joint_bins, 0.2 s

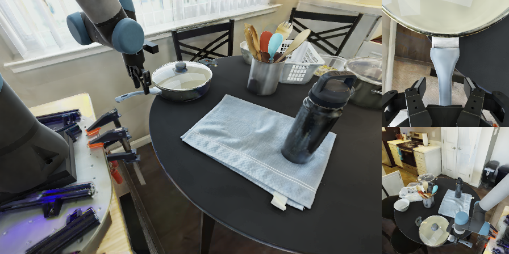R joints -159 -67 137 -160 -90 7, 326 271 96, 0 0 -100, 26 -97 0, 59. Camera 206 -389 484, 32 65 -69, 88 -48 -4

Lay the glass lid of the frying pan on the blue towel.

126 126 106 152 129 129 199
